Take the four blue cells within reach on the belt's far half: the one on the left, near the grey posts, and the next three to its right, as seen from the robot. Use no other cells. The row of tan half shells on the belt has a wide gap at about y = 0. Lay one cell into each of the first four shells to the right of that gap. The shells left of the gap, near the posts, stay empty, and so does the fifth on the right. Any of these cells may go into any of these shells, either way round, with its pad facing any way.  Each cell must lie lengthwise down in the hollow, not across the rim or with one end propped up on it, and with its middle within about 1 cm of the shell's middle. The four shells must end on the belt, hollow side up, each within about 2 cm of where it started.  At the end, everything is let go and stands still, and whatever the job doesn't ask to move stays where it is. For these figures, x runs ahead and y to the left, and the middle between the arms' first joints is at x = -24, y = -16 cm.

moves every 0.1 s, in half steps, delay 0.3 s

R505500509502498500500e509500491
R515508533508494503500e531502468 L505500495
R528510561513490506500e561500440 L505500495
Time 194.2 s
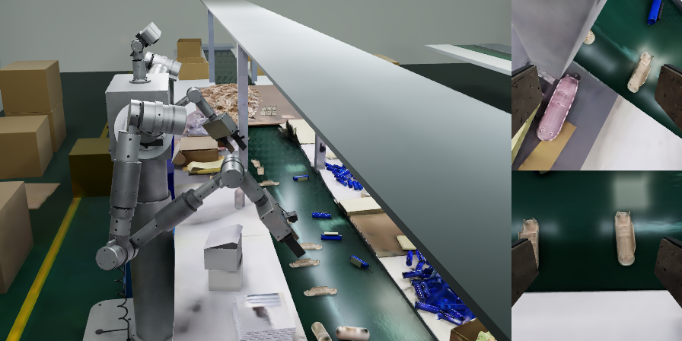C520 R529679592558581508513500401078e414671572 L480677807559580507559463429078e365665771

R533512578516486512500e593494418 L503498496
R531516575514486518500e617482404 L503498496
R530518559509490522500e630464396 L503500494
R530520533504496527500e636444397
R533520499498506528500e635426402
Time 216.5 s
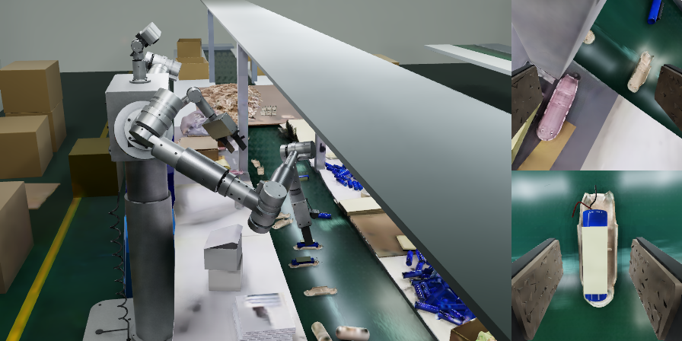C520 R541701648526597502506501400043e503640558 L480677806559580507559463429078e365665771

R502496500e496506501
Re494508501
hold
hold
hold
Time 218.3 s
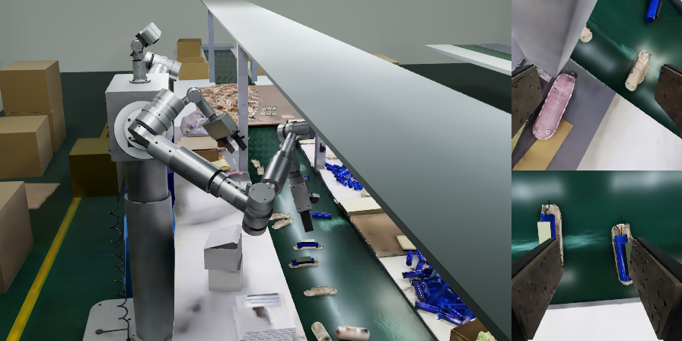C520 R539682631526596502505500400043e499636545 L480677804558582505560463429078e367665772

L477512410498500526500e557524524
L472504429503496523500e554520520
L475500452506496517500e544514517
L484498473507498509500e527508510
L495498491e510502503
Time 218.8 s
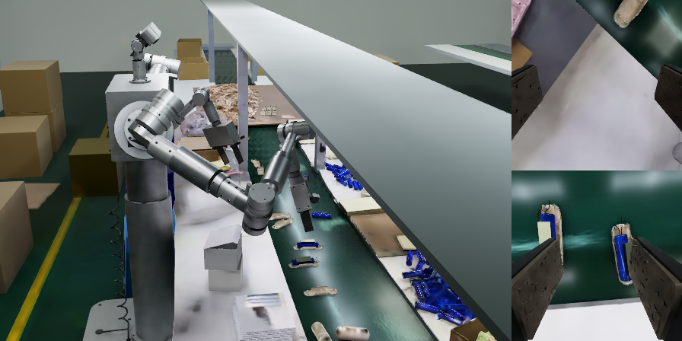C520 R539682631526596502505500400043e499636546 L476683780537593500569473433078e379671777

hold
hold
hold
hold
L506504503e506502501
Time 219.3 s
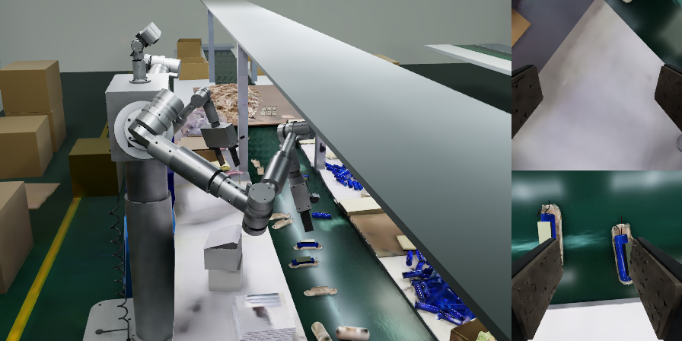C520 R539682631526596502505500400043e499636546 L473682775531595503572479434078e385673779

L527514510506506501500e523506507
L556524520514514502500e548512515
L584532530520518501500e572516521
L607536542522520501500e589516525
L624536552521520505500e605512525
L635532560517520507500e620504522
L643524559513518506500e625496518
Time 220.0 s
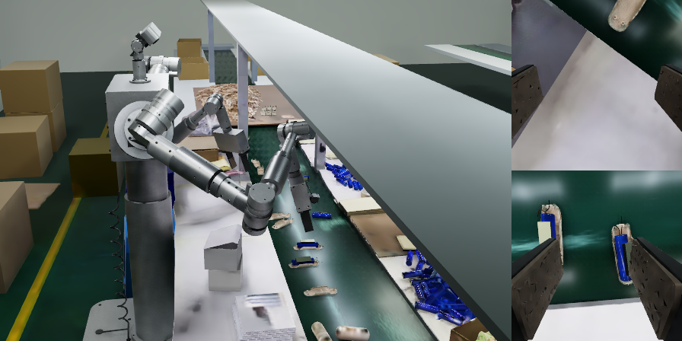C520 R539682631526596502505500400043e499636546 L487689781530595512565489425078e396675783

L644516555509518505500e627486514
L638506550503518507500e624478510
L626500538497516506500e617470505
L612494524493514505500e601468501
L591492513492512503500e585468498
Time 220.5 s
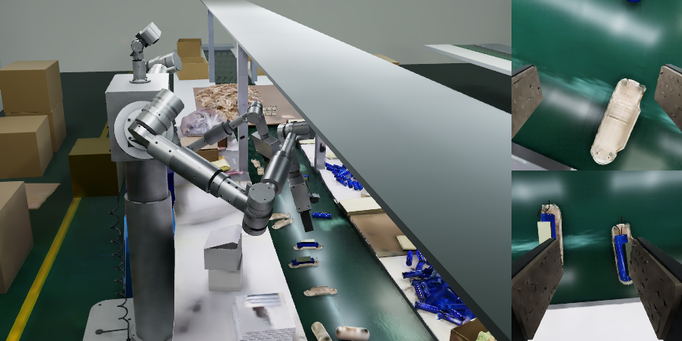C520 R539682631526596502505500400043e499636546 L522698796525595519549504413078e426675788

L566490506492510501500e559474496
L538492502496506501500e535484497
L514496498e514494500
hold
hold
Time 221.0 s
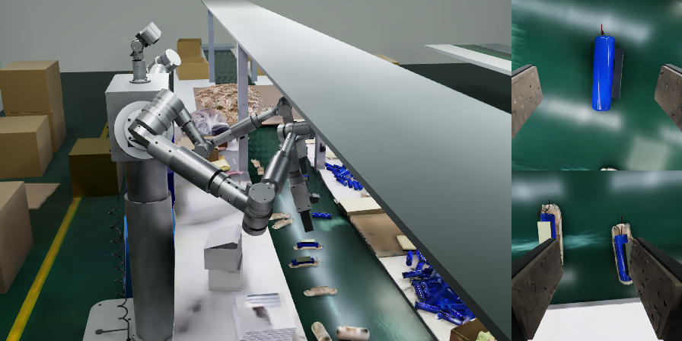C520 R539682631526596502505500400043e499636546 L546697802524597511539501408078e448668788

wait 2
L501510496500502500495
L503518494500506500495
L501522494500506500490
L501522494500504500490
L501524496500502500490
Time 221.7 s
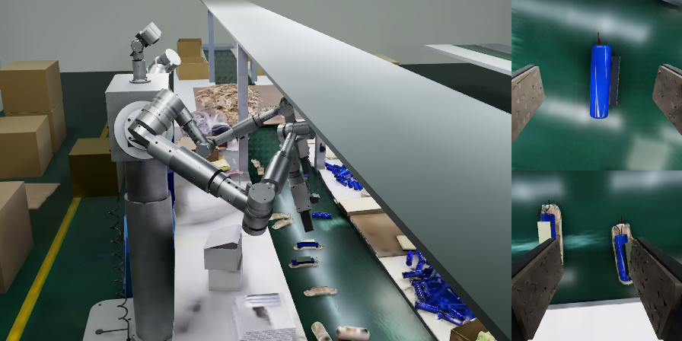C520 R539682631526596502505500400043e499636546 L547698801524597510537501407074e449667788

L500524500500500500490
L498522500500500500490
L498518500500500500490
L500512500500500500490
L500508500500500500490
